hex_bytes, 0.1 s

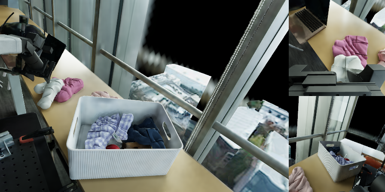R -450 446 735, -4 78 62, 100 2 4, 73. Camera 537, 12 48 87, 97 -23 0

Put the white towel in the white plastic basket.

81A7F37E78048177E6000
